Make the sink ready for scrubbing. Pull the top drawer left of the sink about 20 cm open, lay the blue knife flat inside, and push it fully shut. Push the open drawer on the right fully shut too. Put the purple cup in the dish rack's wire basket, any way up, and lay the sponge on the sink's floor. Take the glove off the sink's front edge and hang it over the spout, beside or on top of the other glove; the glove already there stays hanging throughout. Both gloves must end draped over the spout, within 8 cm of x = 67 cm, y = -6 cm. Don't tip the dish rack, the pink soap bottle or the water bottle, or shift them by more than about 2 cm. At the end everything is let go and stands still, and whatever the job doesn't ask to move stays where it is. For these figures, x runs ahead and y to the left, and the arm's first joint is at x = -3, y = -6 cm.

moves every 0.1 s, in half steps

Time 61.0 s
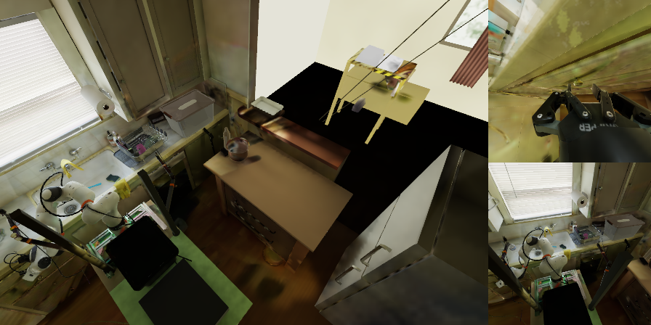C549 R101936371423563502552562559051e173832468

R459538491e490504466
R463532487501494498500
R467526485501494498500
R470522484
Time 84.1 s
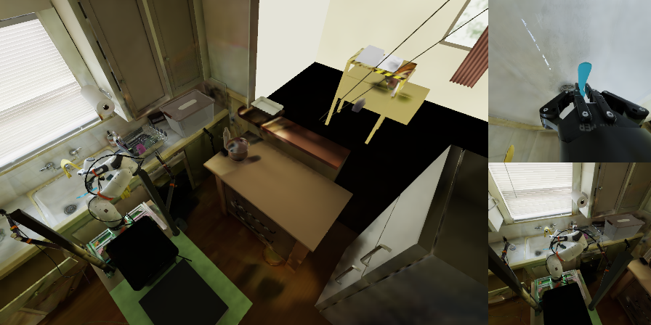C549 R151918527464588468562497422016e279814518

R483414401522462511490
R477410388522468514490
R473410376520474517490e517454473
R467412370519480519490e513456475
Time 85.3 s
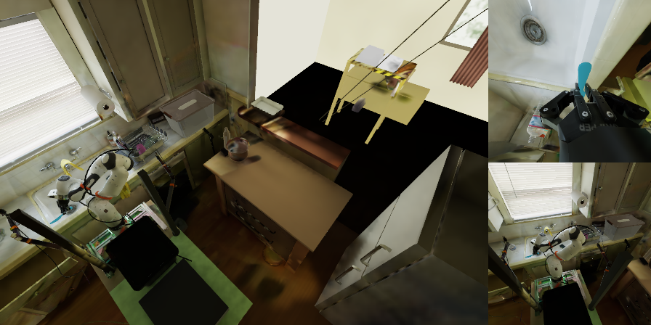C549 R143893461461586467581515444016e273798513

R437430408513492524490
R437436400512492526490
R436442390512490526490e404436472
R435454376507492523490e380430462
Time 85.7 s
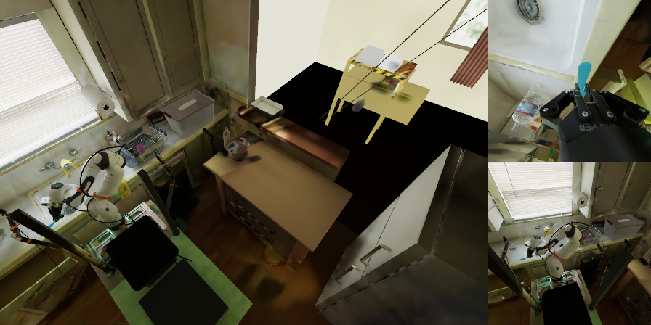C549 R141889447459585468582521447016e264792511

R433464363505496519490
R435476369499500513490
R433488379497504510490e352440436
R430494396495506509490
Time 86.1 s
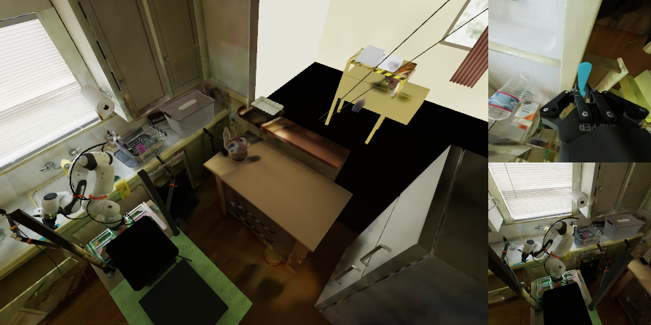C549 R139892424459586468582519447016e244784505

R429494405492508509490
R433494414491508511490
R436496417489506510490
R440496419488504509490e412534495
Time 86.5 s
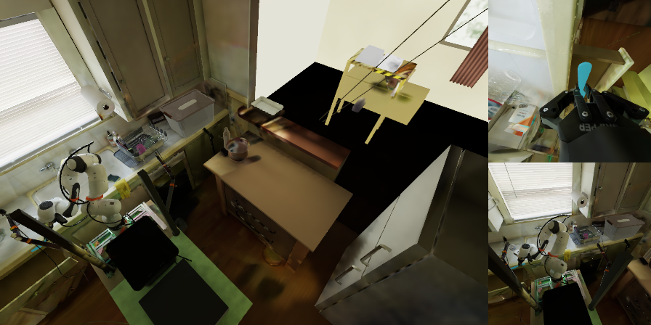C549 R136897413460586469580516442016e228783500

R442498418486504508490e415548505
R444504412486506508490
R444510403484506507490
R446518385482506503490
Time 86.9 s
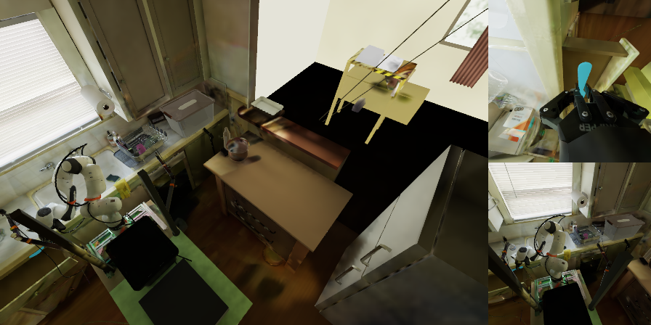C549 R135903403460586469577514438016e217789499

R444526372478508501490
R444534361477510500490
R444542353475510499490
R443554367478510498490e385644486
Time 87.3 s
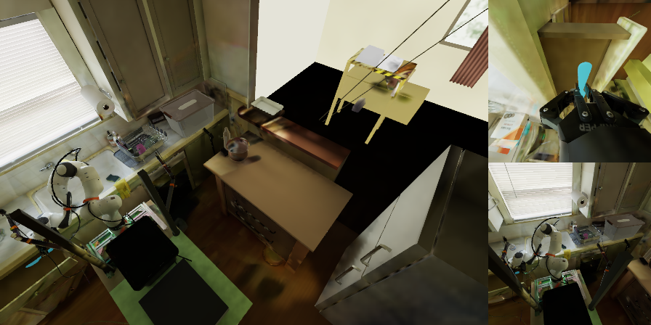C549 R133911387461586466574508433016e202800497

R442564380482508499490e396644479
R439580411494506499490
R437592434504504498490
R438596455510502499490
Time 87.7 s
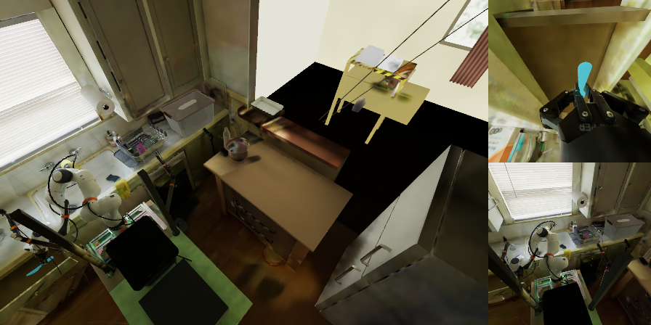C549 R131923379463588469572505431016e191813494

R436592466512498500490
R442580472508496502490
R448568473505496503490
R457552471501494505490
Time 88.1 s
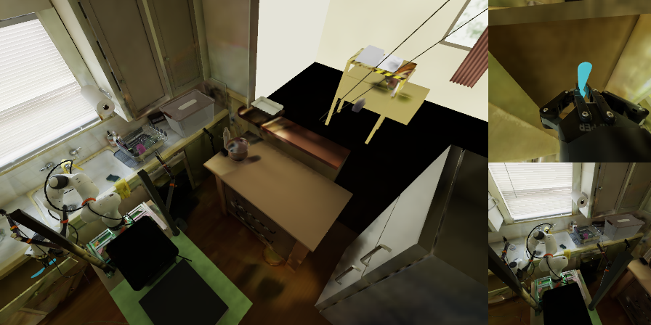C549 R127939379466591477571509430016e184821487

R464540471499494506490e480566490
R468522469496494507490e487556494
R470508468494494506490
R472500469494494506490
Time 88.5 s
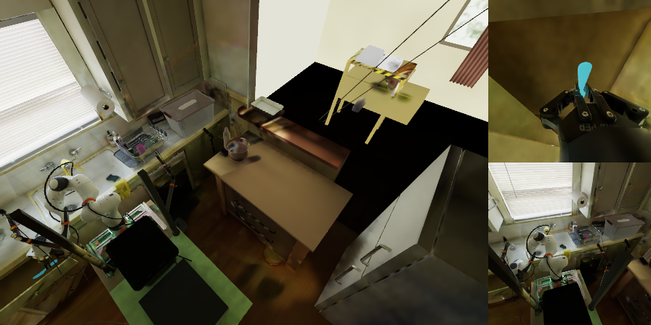C549 R126943378466591478570509430016e182826487

R471494471496494507490
R472492473496492507490
R472492473496492507490
R476492474495494504490
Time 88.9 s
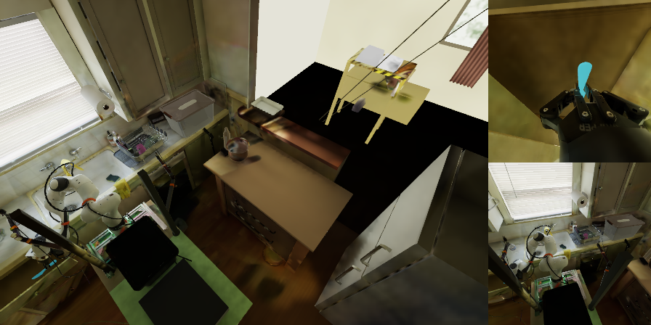C549 R124943378465591477571510431016e182827486

R484492476495496504490
R493494481
R499498490
hold
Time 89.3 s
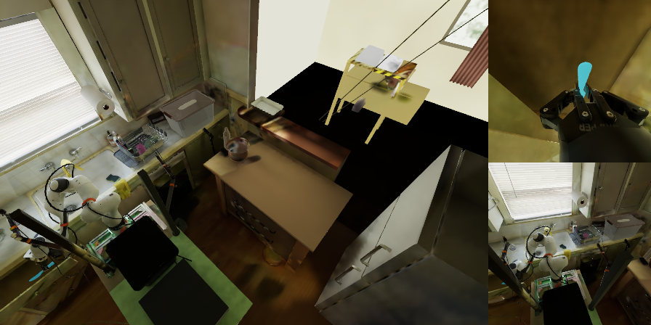C549 R122943375464590475572510432016e181829486

hold
R501498503
R500498504
R501498505
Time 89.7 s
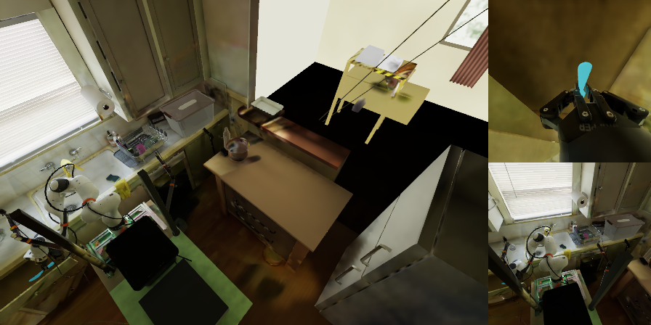C549 R122943374464590475572510432016e181830486

R501498505
R501498505
R501498505
R501498505
R501500505
R502500504
R503500502
R503500502
R503500502
R503500502
R503508502
R503516502
R503520499
